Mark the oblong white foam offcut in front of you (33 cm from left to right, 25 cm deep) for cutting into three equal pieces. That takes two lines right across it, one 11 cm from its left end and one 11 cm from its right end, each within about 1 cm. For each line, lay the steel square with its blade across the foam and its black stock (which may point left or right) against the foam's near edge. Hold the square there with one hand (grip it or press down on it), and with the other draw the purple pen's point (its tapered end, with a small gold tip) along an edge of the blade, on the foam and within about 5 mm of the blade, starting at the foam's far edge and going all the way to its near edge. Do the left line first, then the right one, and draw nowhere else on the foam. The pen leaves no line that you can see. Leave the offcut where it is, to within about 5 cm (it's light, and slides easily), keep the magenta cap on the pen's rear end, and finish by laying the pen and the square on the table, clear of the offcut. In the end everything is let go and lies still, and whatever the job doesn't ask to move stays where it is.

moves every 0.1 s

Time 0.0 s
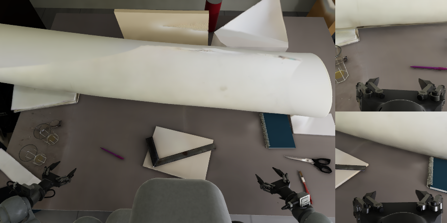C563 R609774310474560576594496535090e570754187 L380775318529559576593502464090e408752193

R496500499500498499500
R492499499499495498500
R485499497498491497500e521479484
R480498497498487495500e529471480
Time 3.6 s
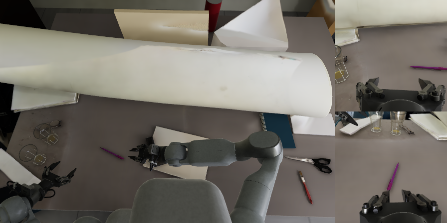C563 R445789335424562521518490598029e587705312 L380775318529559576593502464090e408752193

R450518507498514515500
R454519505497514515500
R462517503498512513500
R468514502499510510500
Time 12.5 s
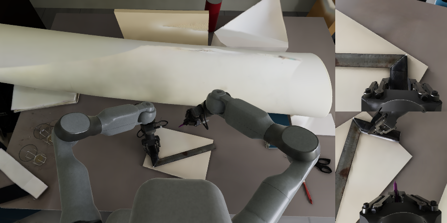C563 R519783373461592507455474585008e602676303 L479802337513589456405499470041e412686322

L500500500500500500460
L500500499500500500460
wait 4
L500497500
L500495501
L500491499500498500490
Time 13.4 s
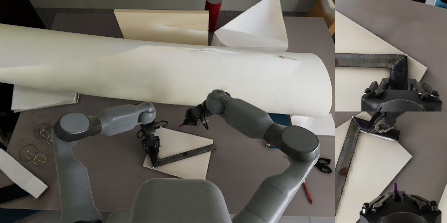C563 R519783373461592507455474585008e602676303 L479801336513589456405499470041e411685322

L500489498500495499490
L499491492500489499490
L499494487501484500490
L498496481501481500490
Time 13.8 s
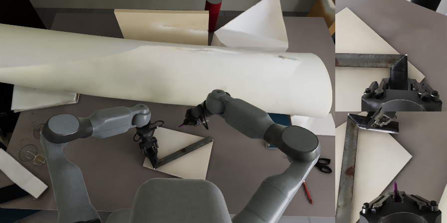C563 R519783373461592507455474585008e602676303 L478799333519589459411499455041e404683319

L498498478500480499490e466500482
L496499477500479499490e465503480
L499499478500479499490
L499498476499479499490
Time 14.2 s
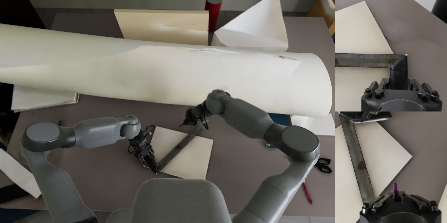C563 R519783373461592507455474585008e602676303 L476799325531590469430500429041e390683312

L498498477500479499490
R500501500 L497499478500479500490
L499499477500480500490
R499505500 L499501479500483499490
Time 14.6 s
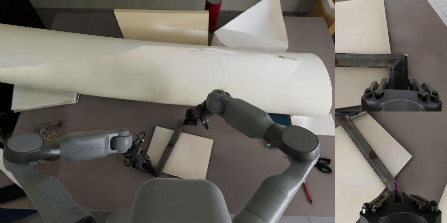C563 R519783373461592507455474585008e602676303 L474799317540590483459500409041e378684301

R498508499 L499502480499485499490
R497513499 L500504488499489500490
R497516499500499500492 L502505494500494499490
R497518498 L503505501
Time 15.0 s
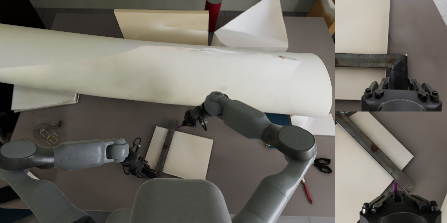C563 R517788373461592507454474585008e601678305 L474801312542590488472500404041e374687297

R497517498 L502505504
R497514499 L503503508
R497512500 L503502509
R497510500 L502501507e506495508
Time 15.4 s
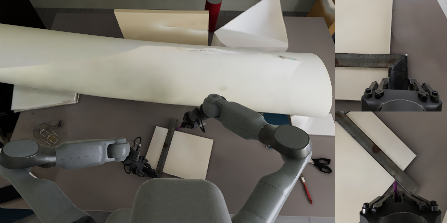C563 R516793373461592507454474585008e599680306 L475803314543590488473500404041e375688298

R498509500 L501501504499500501490e506494507
R499506500 L499501503
R500503500 L499501502
hold
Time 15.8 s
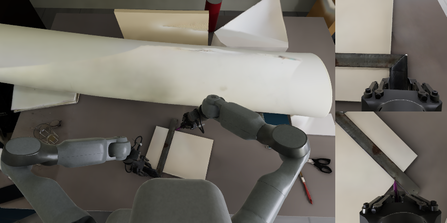C563 R515794373461592507454474585008e599681307 L475803315542590487472499404041e376686299

hold
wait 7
R500502501
R500504501
R499506501
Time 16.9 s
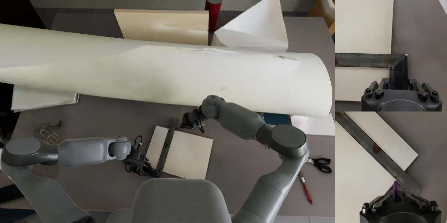C563 R515795374461592507454474585008e598682307 L475803315542590487473499404041e376686299

R499507501
R498506500
R498505498
R497503490
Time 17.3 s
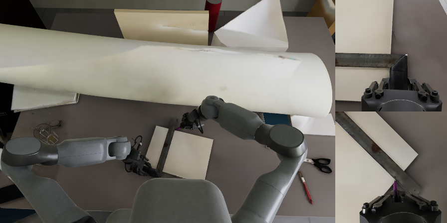C563 R515797374461592508454473585008e598683307 L475803315542590487473499404041e376686299

R496503482
R493503472
R493503466
R493503463
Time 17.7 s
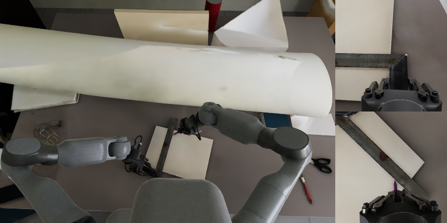C563 R511797366461592508455473585008e601682305 L475803315542590487473499404041e376686299

R494503463
R494503463
R494503463
R494503463
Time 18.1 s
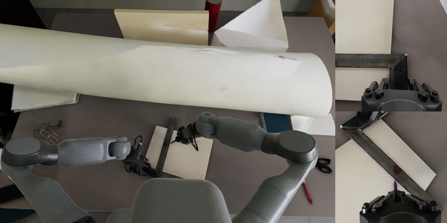C563 R507797353461592508455473585008e604681302 L475803315542590487473499404041e376686299

R495503463
R495503463
R494504463
R494503463
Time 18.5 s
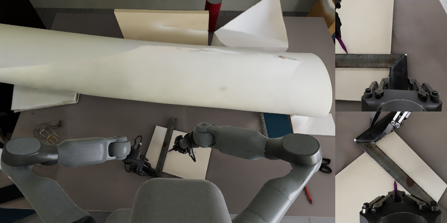C563 R504797342461592509455472585008e606681300 L475803315542590487473499404041e376686299

R494503462
R494504462
R494504462
R493503460
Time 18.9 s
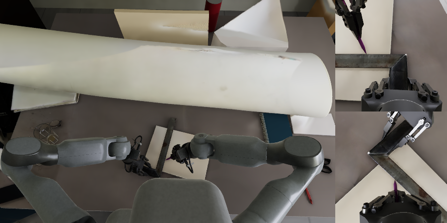C563 R501797330461592509455472585008e608682299 L474803315542590487473499404041e376686299

R493503459
R494504463
R495504467
R497503476
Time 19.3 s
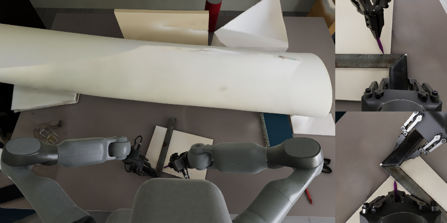C563 R498797320461592509455472585008e608683299 L474803315542590487473499404041e376686299

R499503482497499500492
R502496488
R503489490e501485498
R503485495e501481498
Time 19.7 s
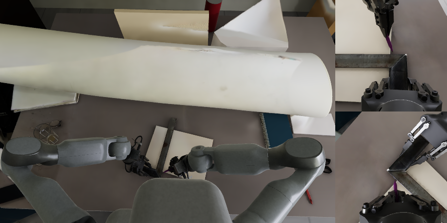C563 R499795315461592506454475585008e608682298 L475803315542590487472499404041e376686299

R502483501
R501489499
R501495500
hold
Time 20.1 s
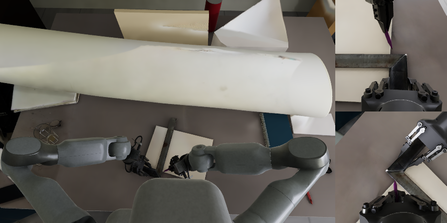C563 R499791315461592507454474585008e609678297 L475803315542590487472499404041e376686300

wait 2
R503499508
R505499516 L499500500500501501490
R510499534 L498499499500501502490
R513500547 L498498499500502503490
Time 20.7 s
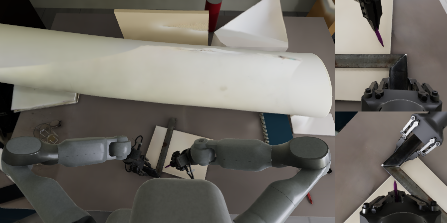C563 R501791323460592505453475585008e609677297 L474803315540591487472499404041e377686300

R517500559e495492504 L498498498500503503490
R517499560 L498498498500503503490
R517499560 L499499500
R516500560 L500500501e507492507
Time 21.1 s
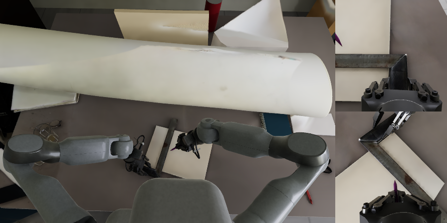C563 R509791346461592506454475585008e606675299 L474802315537592486469498405041e378685302

R515499560 L500501502e507492507
R515500559 L499502503
R513502552 L499502501
R510504545 L499502500
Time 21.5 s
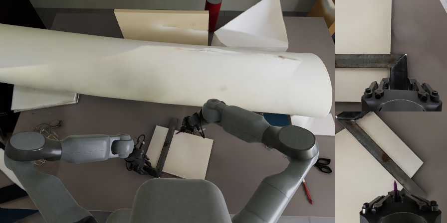C563 R515791366461592507454474585008e601676304 L474802316537592486469498405041e380683303

R504508528 L499502499
R499510515 L499501499
R497509504 L499501499e504495504
R496506501 L499501499e505494504
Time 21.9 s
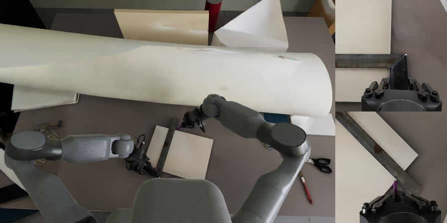C563 R516794374461592507454474585008e597678307 L475802316537592486469498405041e380682304

R497503500 L498501499
R498501500 L499501499
R498501500
R498501500
R498500500
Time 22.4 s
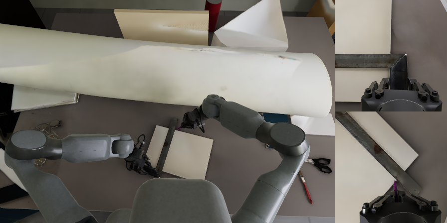C563 R516795374461592507454474585008e597679308 L474802316537592486469498405041e381681304

hold
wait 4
R500502500
R500504500
R500506500
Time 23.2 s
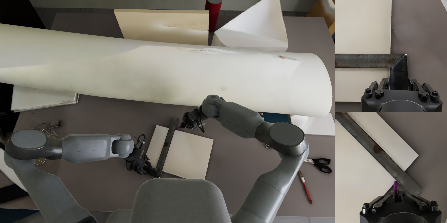C563 R515795374461592507454474585008e597679308 L474803316537592486469498405041e381681304

R500508501
R500507500
R500506498
R498504491
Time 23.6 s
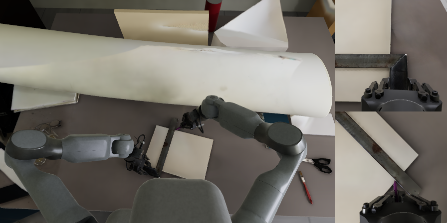C563 R515797374460592507454473585008e596680308 L474803316537592486469498405041e381681304

R497503484
R495503474
R495503470
R496503468
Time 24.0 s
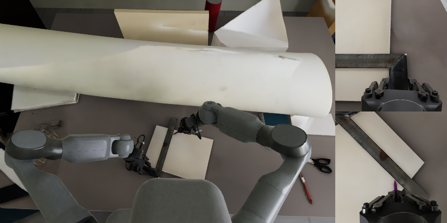C563 R511797366460591508454473585008e599679306 L474803316537592486469498405041e381681304

R496503468
R496504467
R496504468
R496503467
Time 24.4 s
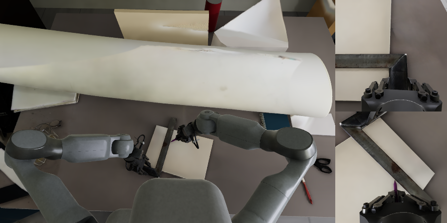C563 R508797356460591508454473585008e602678304 L474803316537592486469498405041e381681304

R497503467
R497503467
R497503468
R496503468
